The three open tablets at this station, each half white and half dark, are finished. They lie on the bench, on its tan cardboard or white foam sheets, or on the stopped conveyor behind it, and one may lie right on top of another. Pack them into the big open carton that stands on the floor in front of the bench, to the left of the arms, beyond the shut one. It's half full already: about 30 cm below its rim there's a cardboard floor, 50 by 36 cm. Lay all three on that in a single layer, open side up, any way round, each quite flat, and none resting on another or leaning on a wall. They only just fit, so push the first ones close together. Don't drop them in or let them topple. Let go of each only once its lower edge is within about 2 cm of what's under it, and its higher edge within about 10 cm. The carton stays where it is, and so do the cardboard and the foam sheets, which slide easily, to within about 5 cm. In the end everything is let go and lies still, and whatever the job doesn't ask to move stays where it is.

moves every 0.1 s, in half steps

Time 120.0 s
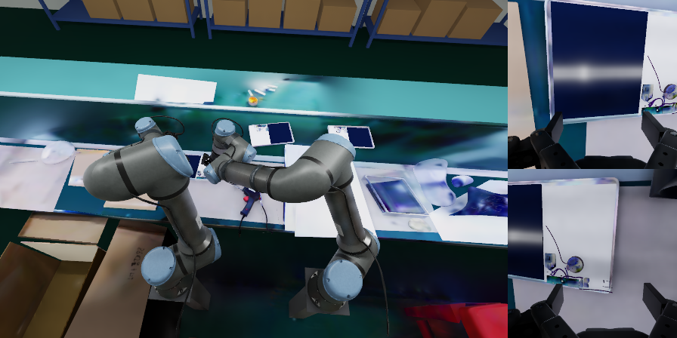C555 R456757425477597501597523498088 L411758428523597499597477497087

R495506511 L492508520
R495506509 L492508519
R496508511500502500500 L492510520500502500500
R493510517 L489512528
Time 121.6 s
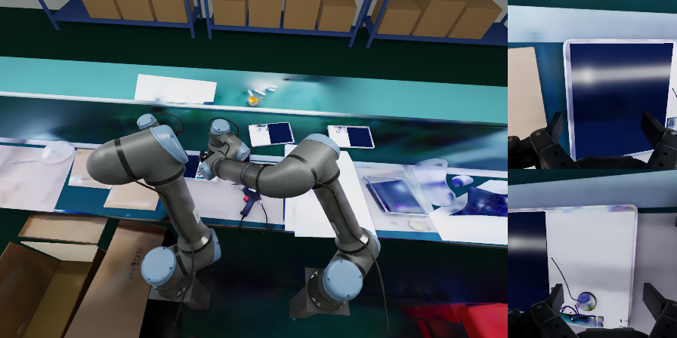C555 R450765434478597502597522494088 L406766440522597498597478493087

R495508511 L498506506
R498506508 L501504504
R499508504 L501506503
R502510501 L501506503
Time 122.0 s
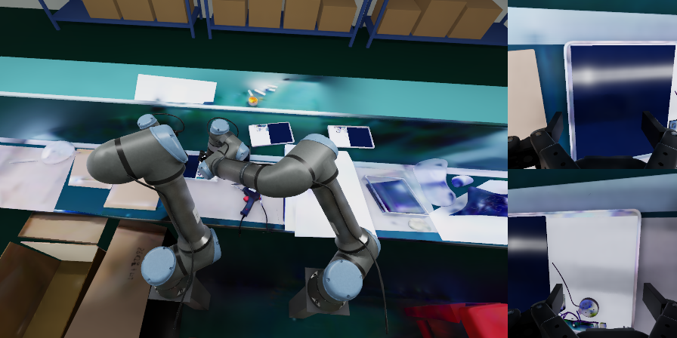C555 R449766436477597502597523493088 L406767440522598498597478493087

R502512501 L500508500
R503512499 L502508501
R503512499 L503508499
R503510499 L502508501
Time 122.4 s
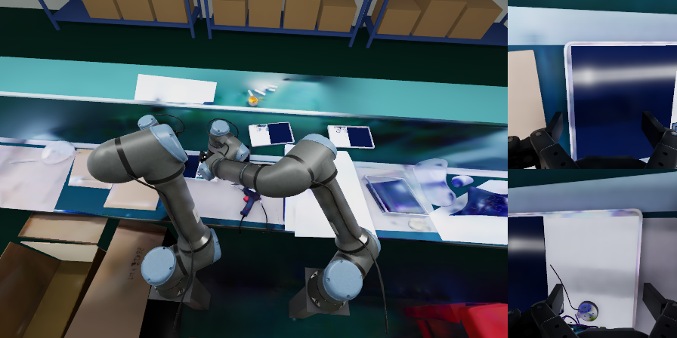C555 R449768436477597502597523493088 L406768440522598498597478493087

R503510499 L501506498
R502508501 L500506500
R503508499 L500506500
R503508499 L502506501
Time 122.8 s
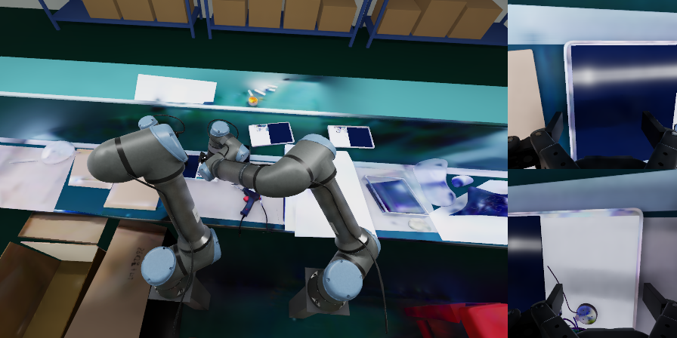C555 R449769436477597502597523493088 L406769440522597498597478493087

R500506500 L502506501
R503506499 L503504499
R500504500 L503504499
R498502499 L504502499
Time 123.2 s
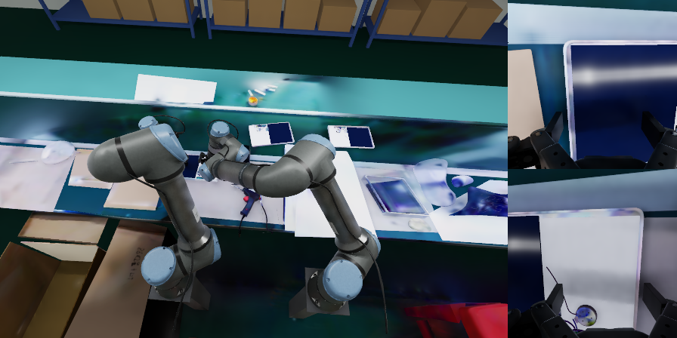C555 R449770436477597502597523493088 L406770440522597498597478493087

R496502501 L506500500
L506500500
R496500499 L504500499
R496500499 L504500499
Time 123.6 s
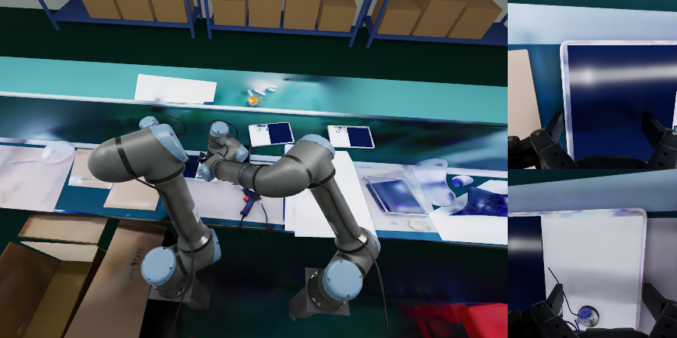C555 R449770436477597502597523493088 L407770440522597498597478493087

R494500498 L506500500
L504498499
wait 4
R498500499 L502500501
R496500501 L504500499
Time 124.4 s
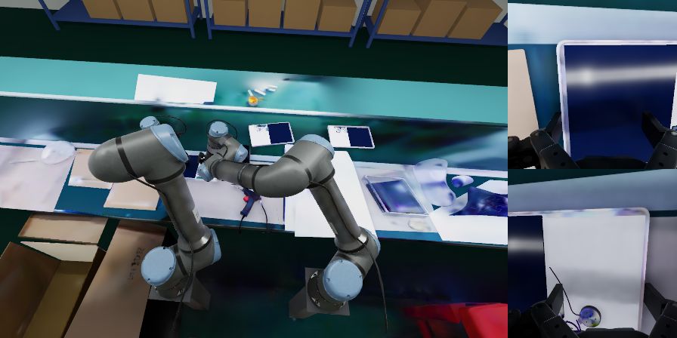C555 R448770436478597502597522493088 L408770440522598498597478493087

L504500499
hold
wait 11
R498494499 L504494501
R498488499 L504488501
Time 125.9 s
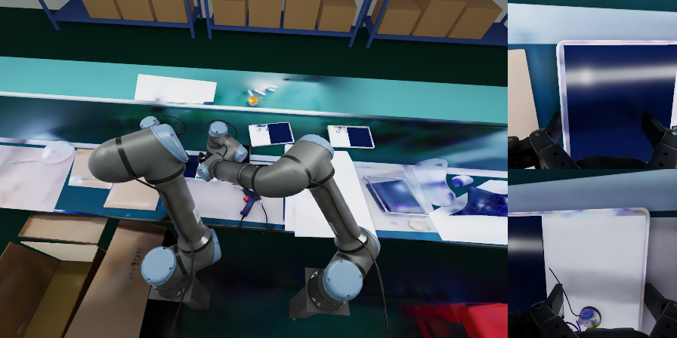C555 R448770436478598501597522493088 L408769440522598498597478493087

R498482499 L504484499
R496476501 L504484501
R495478503 L502488501
R495484503 L502494501
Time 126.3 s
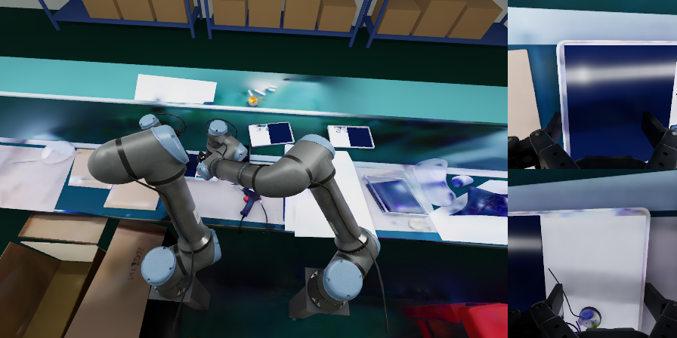C555 R448768436478598501597522493088 L408767440522598498597478493087

R496490501
R496490501
R496490501
R496490501
R496490501
R496490501
R496490501
R496492501
R496492501
R496492501
R496492501
R484490497501504503500 L492500500499504497500
R473492494 L482500498
R463492491501506503500 L471500497500506500500
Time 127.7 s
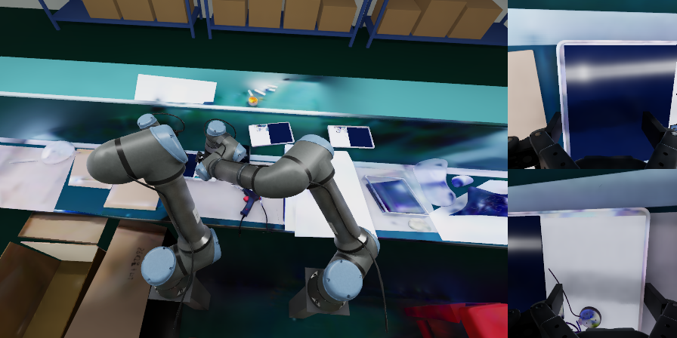C555 R446768435478598502597522491088 L406766440522597498597478491087

R469494492 L478502497500504500500
R469494491500506500500 L478502497500506500500
R469494492 L478502497499506497500
R466496489500506500500 L472504496499506497500
